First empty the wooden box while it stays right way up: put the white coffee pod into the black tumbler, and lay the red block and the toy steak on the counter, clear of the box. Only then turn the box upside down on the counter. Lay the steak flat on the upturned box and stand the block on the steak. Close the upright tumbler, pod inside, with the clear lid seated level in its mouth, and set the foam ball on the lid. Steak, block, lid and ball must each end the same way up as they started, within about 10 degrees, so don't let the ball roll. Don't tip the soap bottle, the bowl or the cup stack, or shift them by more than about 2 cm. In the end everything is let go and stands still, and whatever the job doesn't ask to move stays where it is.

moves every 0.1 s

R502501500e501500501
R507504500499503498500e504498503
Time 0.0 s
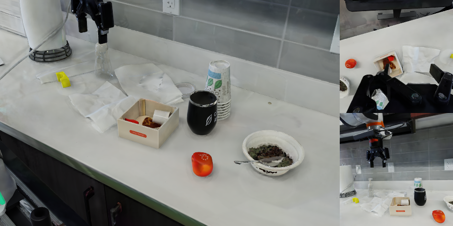C534 R452601476496600497434499575084e369514396

R516510500498507496500e508496507
R527516500497511493500e514494511
R536523499495515491500e521491517
R543529499495518489500e527490521
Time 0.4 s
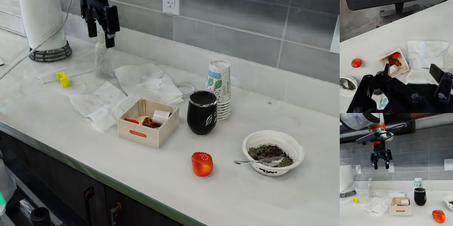C534 R458605476502600495442506581084e372513398

R548534501495519488500e532489525
R550538504496520486500e535489529
R549541506497521486500e539490532
R547544509499520485500e541492534
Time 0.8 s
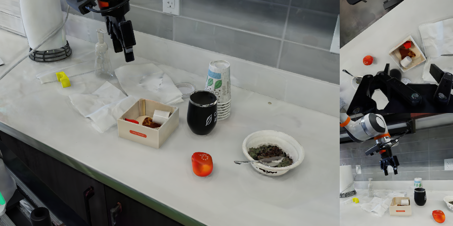C534 R473616476515598490461515591084e380510406

R544547511501519486500e542494535
R539549514503518486500e543497536
R532550516505517488500e543499536
R525551518506515489500e542502536
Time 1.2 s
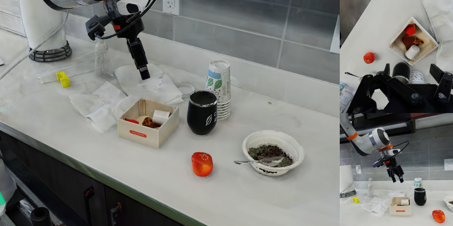C534 R484629480528596490480516597084e392509415

R517551519507514492500e540504535
R511550519508512494500e538506533
R505548519509511496500e535508531
R500544517509509497500e531508528
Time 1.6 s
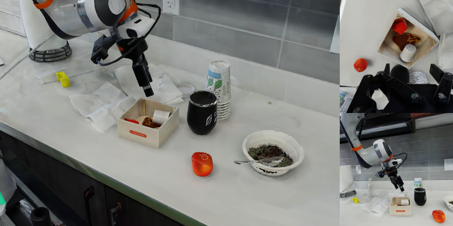C534 R487644485533594494493509599084e402510425

R496539514509508498500e527509524
R494533512508506500500e522508520
R495525509506505500500e517507516
R497517506504504500500e511505511
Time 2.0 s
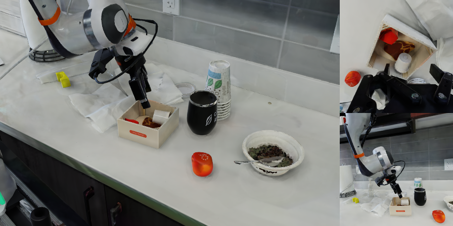C534 R485654488533595499499501600084e408512430

R499509504502502500500e506503506
R500503503
R502500503
R502499502
R502499502
R502499502
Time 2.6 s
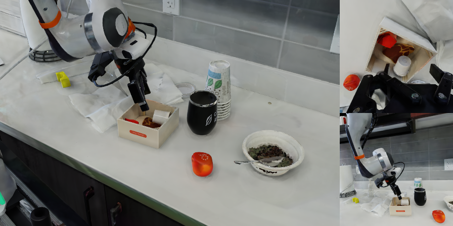C534 R484655488532595500500500600084e410513432

R502499502
R502499502
R502500501
hold
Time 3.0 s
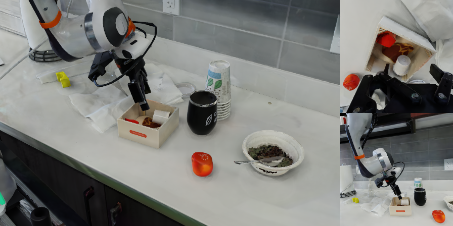C534 R484655489533595500500500600084e410513432

hold
hold
hold
R500501501500500500464
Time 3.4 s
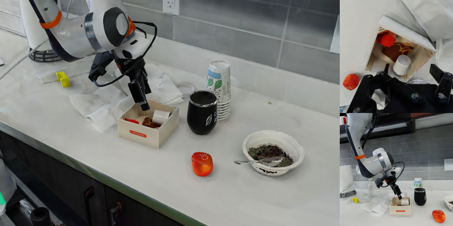C534 R485655489533595500500500600082e410513432

R500500500500500500464
R500500500500500500467
R500499500500500500476
R497503498500500500485
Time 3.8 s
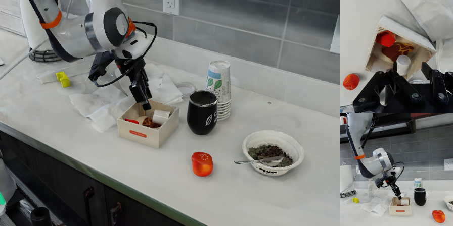C534 R485655489533594500500500600051e410513432

R493507496500500500494
R493516496
R494524497
R497527497
